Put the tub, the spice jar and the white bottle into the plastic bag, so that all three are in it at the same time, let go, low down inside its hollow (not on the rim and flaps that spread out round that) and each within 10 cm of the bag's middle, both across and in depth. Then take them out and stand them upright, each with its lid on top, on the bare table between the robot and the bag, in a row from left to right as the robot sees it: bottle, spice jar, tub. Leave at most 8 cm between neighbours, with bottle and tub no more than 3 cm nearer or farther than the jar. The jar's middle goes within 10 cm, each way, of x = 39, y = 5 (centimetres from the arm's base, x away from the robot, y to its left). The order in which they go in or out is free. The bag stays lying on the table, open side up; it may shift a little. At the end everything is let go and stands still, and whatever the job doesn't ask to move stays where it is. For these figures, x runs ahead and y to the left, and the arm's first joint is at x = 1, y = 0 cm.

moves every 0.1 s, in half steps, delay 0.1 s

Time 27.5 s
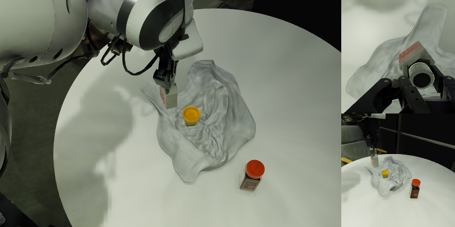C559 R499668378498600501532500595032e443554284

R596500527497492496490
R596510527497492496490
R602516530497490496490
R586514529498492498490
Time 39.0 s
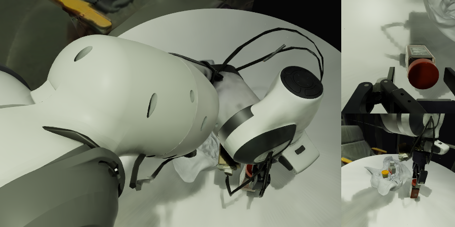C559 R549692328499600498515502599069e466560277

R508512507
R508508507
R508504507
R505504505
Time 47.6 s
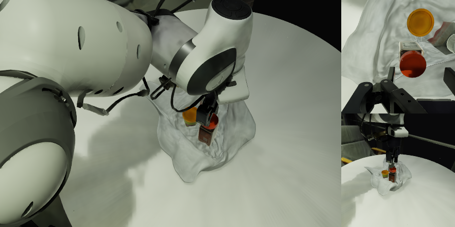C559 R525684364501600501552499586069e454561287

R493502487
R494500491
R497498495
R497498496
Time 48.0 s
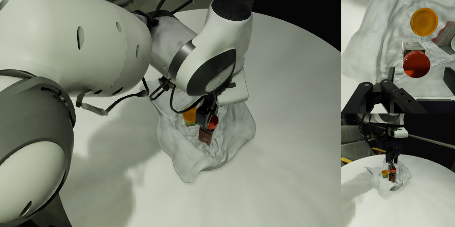C559 R525685363500600500552500585069e454561287

hold
hold
hold
hold
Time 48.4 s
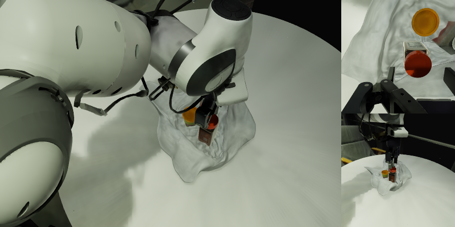C559 R524684362500600500552500585069e453560287

hold
R500514502
R500524502
R500532502
R501536506
R504538509
R507538513
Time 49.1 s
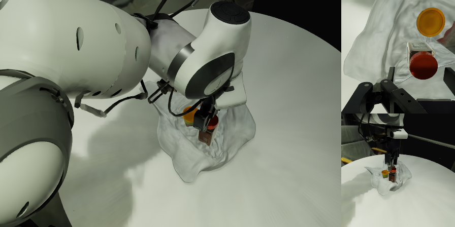C559 R523686361499600498552502585069e453560287

R507538515
R508538517
R508538517
R508532519
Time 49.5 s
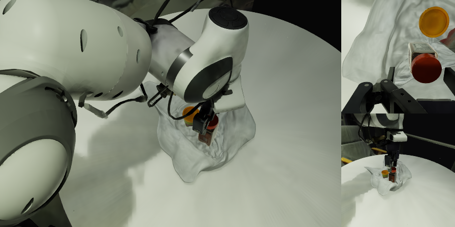C559 R523689360500600498552502585069e454562288

R508526519
R508522519
R508518519
R508518519
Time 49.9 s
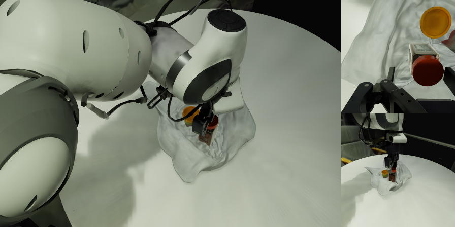C559 R523691360500600498552502585069e454562288

R508516517
R507514515
R507508513503502504460
R506502511503502504460
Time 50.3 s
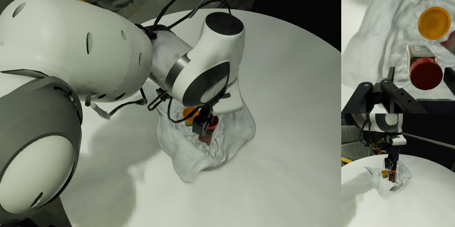C559 R524693362501600499552501585068e454564289

R504498507502500502460
R500496502500500502460
R496498499500498502460
R495498497498498502460
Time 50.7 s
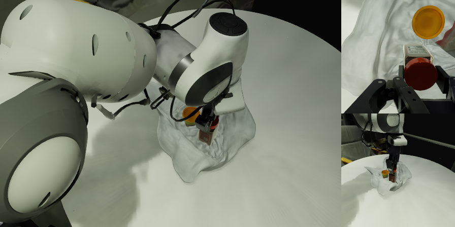C559 R525693363500600500553500585044e455565290

R495498497498498502460
R495498497
R498498498
hold
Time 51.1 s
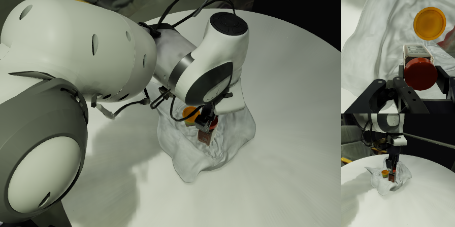C559 R524693363499600499553501585044e455565290

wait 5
R500476500
R500454500
R497410495
R491374486
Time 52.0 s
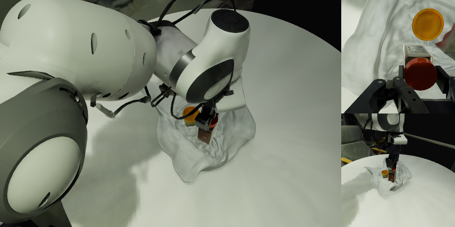C559 R524691364499600500552501585044e455564289

R460364455
R431370426
R414408404
R404444391495500495490
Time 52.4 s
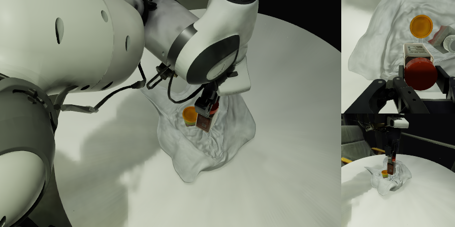C559 R521673362497600502552500585044e451555282

R405468389495502495490
R428484411496502493490
R431490416498504492490
R433492416498504492490
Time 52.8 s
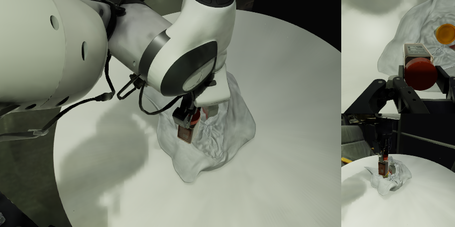C559 R509668351496600500551502586044e444545271

R427492413498502492490
R437490425500502492490
R435492424502502491490
R433496422503502493490
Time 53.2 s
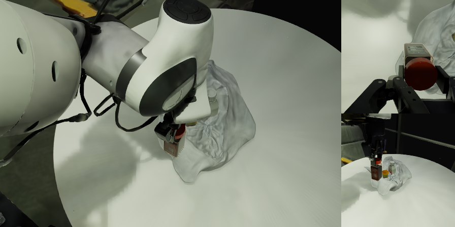C559 R501668342496600499552503586044e441540262

R425502416501502494490
R436500428501502494490
R434510430503502493490
R433518432503502493490
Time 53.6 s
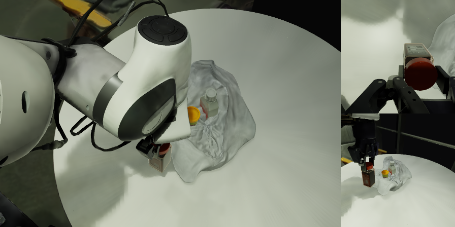C559 R492669333496600498552504585044e439536254

R430528427502500491490
R438522439502500491490
R442534447505500493490
R445544454505500493490
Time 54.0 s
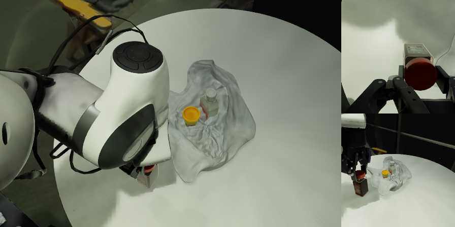C559 R485675324497600498552504585044e437535249

R450552455505500493490
R458544464503500493490
R468544474
R476542485
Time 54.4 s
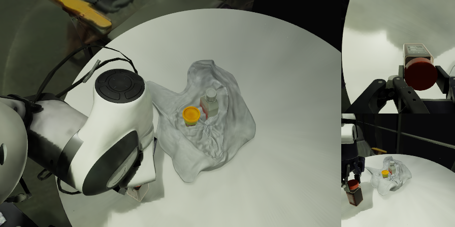C559 R479682319497600499552502585044e437534249

R481544490
R484544491
R484538493
R483534497
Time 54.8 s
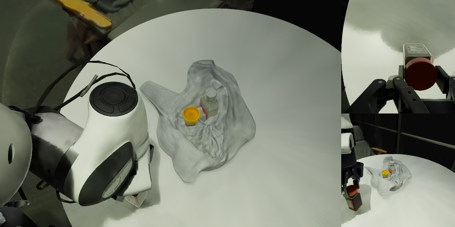C559 R478687317499600499551502586044e437535252

R484528499
R484526499
R484522499
R485520499
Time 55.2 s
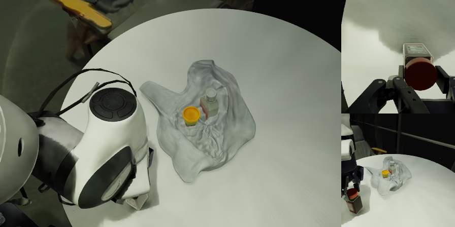C559 R478690317499600498552502585044e438536255

R485520499
R487516499
R487512499
R487508499
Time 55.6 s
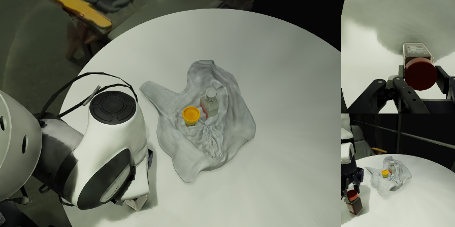C559 R477692317499600498553502585044e438537257

R488506501
R488504501
R488504501
R489504498
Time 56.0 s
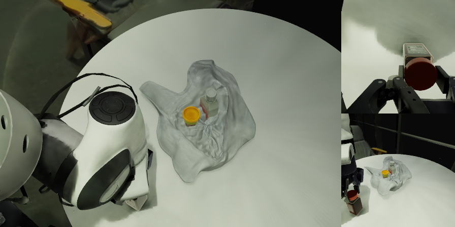C559 R477693317500600499553501585044e438537258

R491504496
R493502495
hold
hold
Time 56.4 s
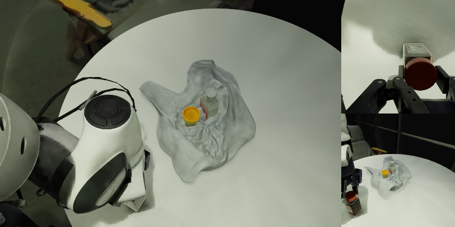C559 R476693317500600499552501585044e438537258

hold
hold
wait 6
R502498502500502502525
R502498502500500502525
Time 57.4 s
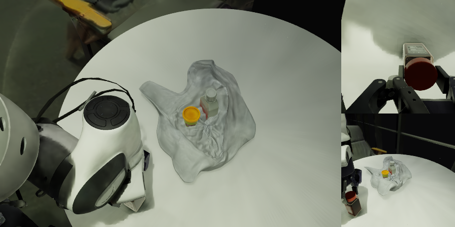C559 R476693316500600499552501585044e438537258

R502498502500500500525
R502498502500500500517
R502498502500500500506
hold
